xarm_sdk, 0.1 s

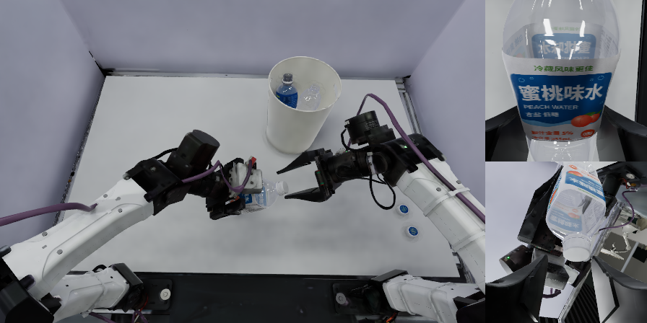R 211 -65 253, -1 80 -60, -87 -31 -39, 49. L 204 40 164, 5 -75 -66, -100 -6 -1, 55. Camera -27 29 799, 47 0 -88, 2 -100 1
right.set_servo_cartesian([210.6, -65.3, 253.2, -146.5, 44.3, -45.6])
right.set_gripper_position(451)
left.set_servo_cartesian([204.1, 39.9, 163.9, -179.0, -48.6, -87.2])
left.set_gripper_position(499)

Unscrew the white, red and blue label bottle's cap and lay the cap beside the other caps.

right.set_servo_cartesian([207.3, -64.9, 242.2, -148.7, 44.9, -47.1])
right.set_gripper_position(453)
left.set_servo_cartesian([203.9, 39.8, 163.9, -179.0, -48.7, -87.2])
left.set_gripper_position(135)
